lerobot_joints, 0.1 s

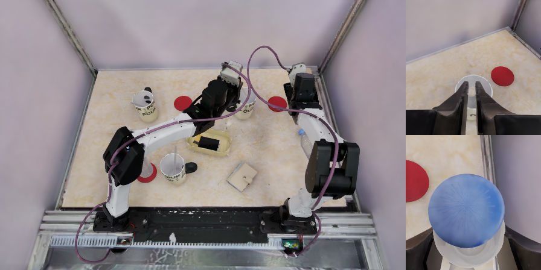R joints -3 93 64 -4 18 -22, 454 -395 170, 78 -35 -52, -8 -88 47, 54. L joints -50 115 93 19 -19 -5, 439 -132 276, 86 -51 -7, -50 -86 6, 9. Camera -150 -35 966, 48 4 -88, 2 -100 -4
{"right_j1.pos": -3.0, "right_j2.pos": 93.1, "right_j3.pos": 64.3, "right_j4.pos": -3.5, "right_j5.pos": 18.2, "right_j6.pos": -22.3, "right_grip.pos": 60, "left_j1.pos": -50.0, "left_j2.pos": 115.2, "left_j3.pos": 92.9, "left_j4.pos": 18.5, "left_j5.pos": -19.2, "left_j6.pos": -4.6, "left_grip.pos": 10}

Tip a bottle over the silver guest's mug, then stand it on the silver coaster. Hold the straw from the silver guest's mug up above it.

{"right_j1.pos": 7.6, "right_j2.pos": 96.9, "right_j3.pos": 72.0, "right_j4.pos": -12.6, "right_j5.pos": 37.8, "right_j6.pos": -39.1, "right_grip.pos": 46, "left_j1.pos": -49.5, "left_j2.pos": 110.3, "left_j3.pos": 101.5, "left_j4.pos": 4.2, "left_j5.pos": -19.8, "left_j6.pos": -4.7, "left_grip.pos": 0}
